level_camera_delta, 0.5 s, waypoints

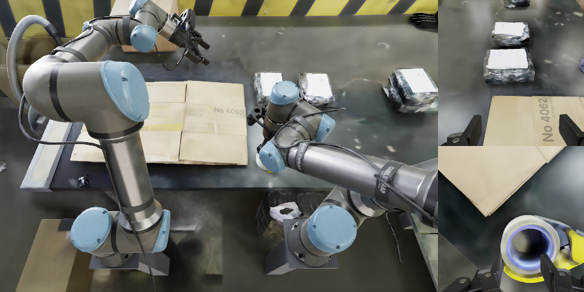R 177 833 482, 0 100 0, 68 1 74, 48. L -48 682 832, 74 68 2, 2 1 -100, 88. Camera 940, -1 86 52, 100 1 0

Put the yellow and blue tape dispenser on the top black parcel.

R494513488500500500501 L500500500
